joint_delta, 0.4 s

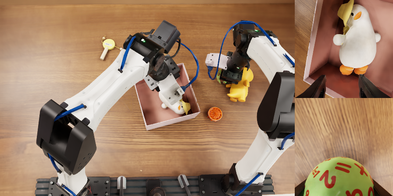R joints -5 120 88 -57 1 -76, 391 -284 33, -1 0 -100, 95 -32 0, 56. L joints -36 114 99 -60 16 112, 327 -49 144, 3 -39 -92, -48 80 -35, 38. Camera 64 29 785, 31 -1 -95, -2 -100 1

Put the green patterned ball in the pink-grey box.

R514503538474499514459 L520475450535518473501
